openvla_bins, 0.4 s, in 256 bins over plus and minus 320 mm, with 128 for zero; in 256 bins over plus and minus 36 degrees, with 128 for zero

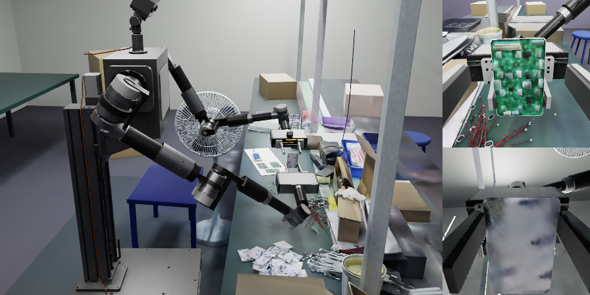R 290 77 1804, 0 -49 87, -100 0 -1, 43. L 292 18 1826, -1 48 -87, -100 1 2, 60. Base. Camera 883, 0 -94 -34

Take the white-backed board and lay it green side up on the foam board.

129 128 128 128 129 129 97 128 132 123 129 124 133 179 128 128 128
